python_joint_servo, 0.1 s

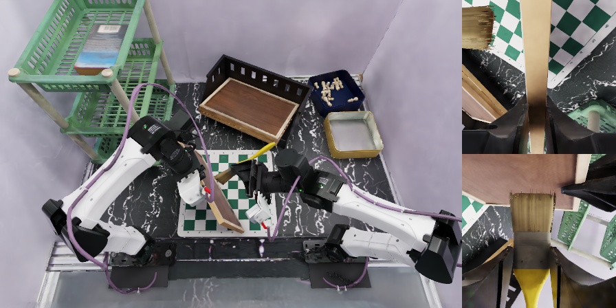R joints 54 58 42 -12 -24 -105, 175 3 228, 15 89 -43, 0 44 90, 37. L joints -40 78 85 -86 16 112, 190 128 227, -1 -33 -94, -44 85 -29, 14. Camera -183 15 948, 50 1 -86, -1 -100 -2
right.servo_j([0.950, 1.015, 0.730, -0.212, -0.413, -1.836])
right.gripper.move(0.037)
left.servo_j([-0.700, 1.364, 1.491, -1.500, 0.273, 1.958])
left.gripper.move(0.014)

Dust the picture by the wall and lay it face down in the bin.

right.servo_j([0.964, 1.039, 0.752, -0.200, -0.427, -1.833])
right.gripper.move(0.000)
left.servo_j([-0.690, 1.396, 1.501, -1.525, 0.293, 1.973])
left.gripper.move(0.000)
